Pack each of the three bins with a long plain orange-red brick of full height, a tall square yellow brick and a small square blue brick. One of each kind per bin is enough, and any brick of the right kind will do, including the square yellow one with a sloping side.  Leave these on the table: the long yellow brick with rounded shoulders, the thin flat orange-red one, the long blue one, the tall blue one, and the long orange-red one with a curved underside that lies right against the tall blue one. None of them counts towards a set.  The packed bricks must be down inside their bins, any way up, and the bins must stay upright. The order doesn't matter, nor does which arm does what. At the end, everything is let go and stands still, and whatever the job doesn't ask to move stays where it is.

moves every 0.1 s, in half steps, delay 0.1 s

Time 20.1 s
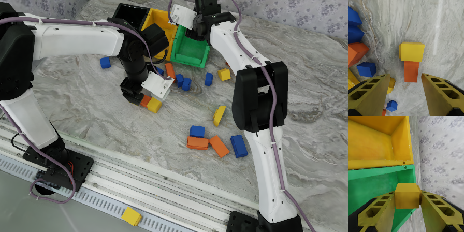C564 R516655417486564575531431565042 L473667355503600504456505410059

R478558502 L483546493495500509500
R479558500496496500490 L482544492494500510500
R479560497494496499490 L481544489493500512500
R479566497492496498490 L478548486492500514500
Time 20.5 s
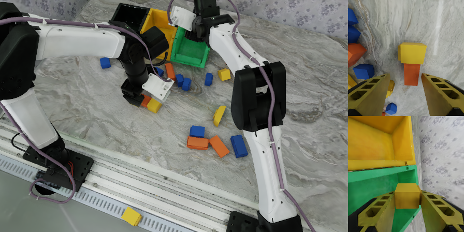C564 R515657418486564576531430565042 L473669355503600504456505410059

R480570495492496498490 L477546485493500512500
R480566495492496498490 L476542486493500512500
R480556495494496499490 L477538487494500510500
R481550496494498499490 L480534491494500510500
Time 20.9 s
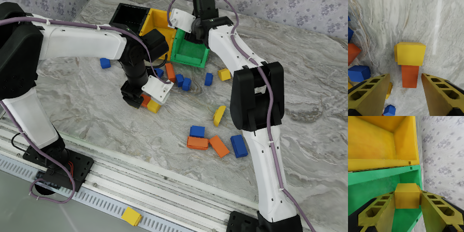C564 R515659418486565575531431565042 L473670355502600503456504410059

R481550496494498499490 L481534489494500510500
R482550495494498499490 L481534489494500510500
R482550495494498499490 L483534490494500510500
R484544496494498499490 L484530491495500509500
R490528497 L489518496499500506500
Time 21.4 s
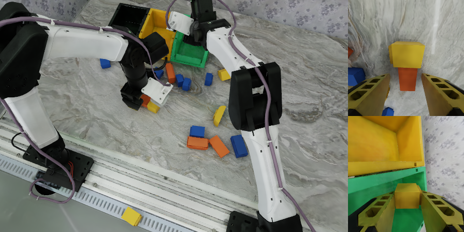C564 R513663417485566574530432567042 L471673354499600501456501410059

R498508499 L496506500
R503490504
R504486505
R504486505
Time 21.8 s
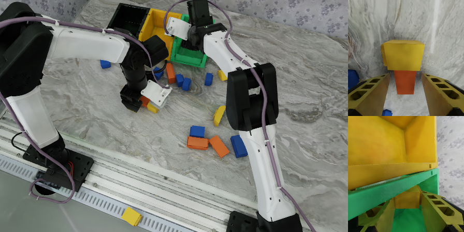C564 R512667417485568572529433569042 L471675353498600501456500410059

R503486504
R503486504
R503488504
R503486504
R501488503
R499490502
R500492500
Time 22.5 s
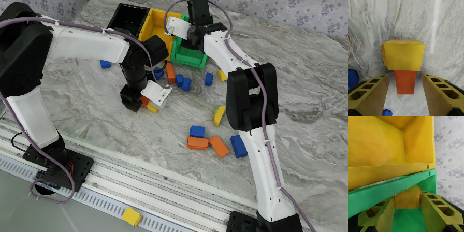C564 R512667417485567573529433568042 L471675353498600501456500410059

R500494500
R501496498
R500496500
R500496500
R500496500
R500496500
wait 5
R500496500500500500514
R501498498500500500511
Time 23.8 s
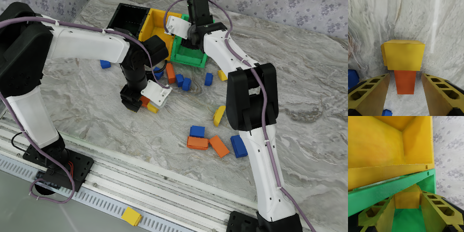C564 R512666417485567573530433568043 L471675353498600501456500410059

R501498498500500500508
hold
hold
hold
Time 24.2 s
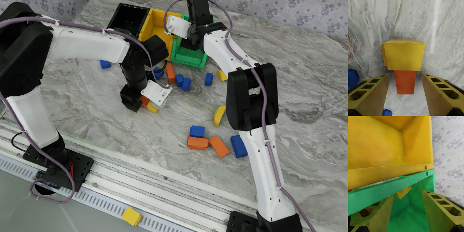C564 R512666417485567573530433568053 L471675353498600501456500410059

R501490494 L492488493496500503500
R504480493 L485476489494500506500
R510438483 L484438488494500506500
R516398475 L489400491
R523372458497498501500 L492390493502500497500
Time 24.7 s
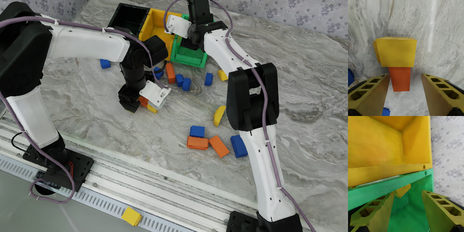C564 R512663416485567572529433568053 L469672352494600498456496410059

R530364446493498501500 L485396489507500492500
R542410404476498502500 L478432483506500494500
R550466365458498502500 L478458483
R553522328441496503505 L485478489
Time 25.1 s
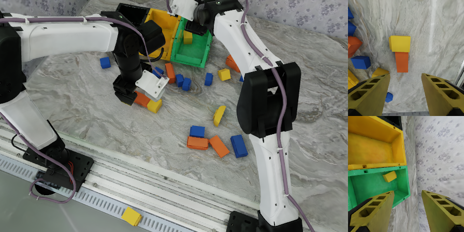C564 R516641409486567573530433568053 L468660352497600501456500410059

R547548313433496506505 L487486490
R540564323435494509505 L489486491
R534568338440494510500 L489486491
R519554384456496510500 L489486491
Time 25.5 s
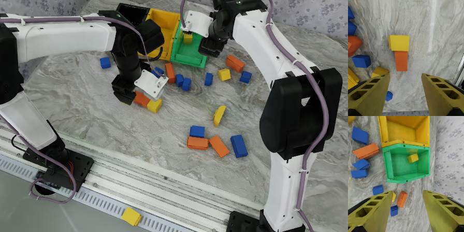C564 R525643384486584552531454583058 L468660351497600501456499410059

R508540424470496508500 L492488493
R498524458482496508500 L495490497
R497516469486496508500 L498496499
R496510475489498508500
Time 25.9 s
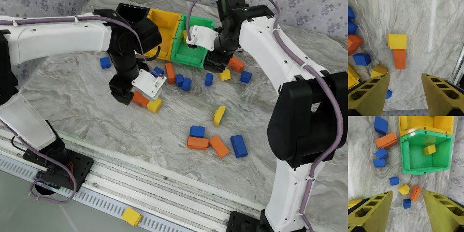C564 R527648375485590542531464588059 L467658350498600501456500410059

R498510476490498506500
R499510477490498506500
R498510476490498506500
R498508478490498506500
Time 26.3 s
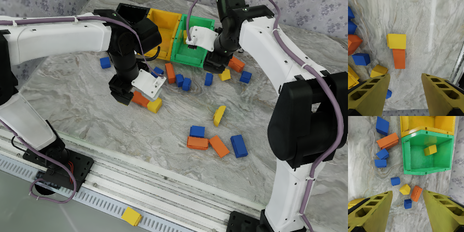C564 R527648374484590540531466589059 L467658350497600501456500410059

R499506486494498503500
R499504493
hold
hold
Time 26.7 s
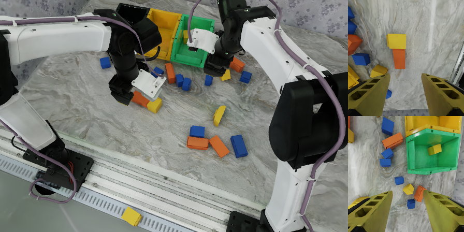C564 R527649372482591537531469590059 L467658350497600501456500410059

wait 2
L512512511501500498500
L522524522503500495500
L527546529505500496500
L529564530
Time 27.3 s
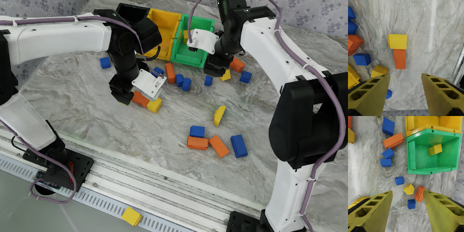C564 R527649371482591537531470590059 L468658351498600502456501410059

L526572528
L522564526
L521546523
L514540517
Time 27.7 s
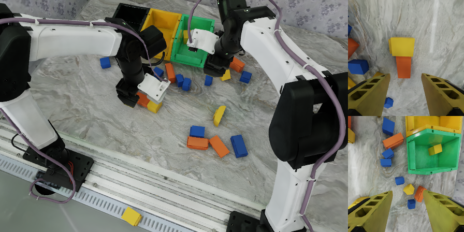C564 R527649371482591537531470590059 L470666353498600502456501410059

L508538511
L502540508498500499500
L502538508
L502538508497500501500
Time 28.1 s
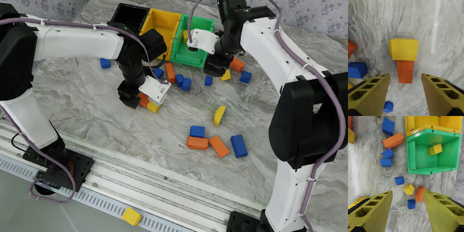C564 R527649371482591537531470590059 L470669353499600503457502410059

L502536505
L500536504498500503500
L498532503
L500528504
